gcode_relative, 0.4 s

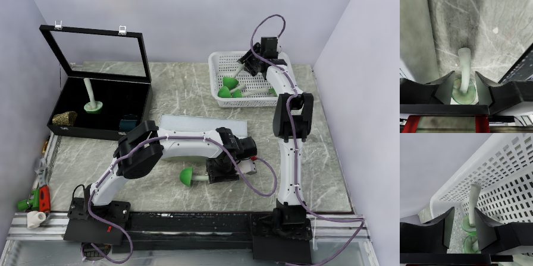R 650 -166 104, 77 26 -59, -26 -71 -65, 41. L 152 -63 41, 2 -4 -100, -98 -20 -1, 43. Camera -191 -28 939, 50 2 -87, 8 -100 2

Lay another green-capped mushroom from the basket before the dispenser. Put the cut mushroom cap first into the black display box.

T1 G91 G1 X0.5 Y6.2 Z-11.1 A0.0 B0.6 C0.4 S41.9
T2 G91 G1 X0.2 Y-0.2 Z1.1 A-0.3 B-0.1 C0.0 S44.4
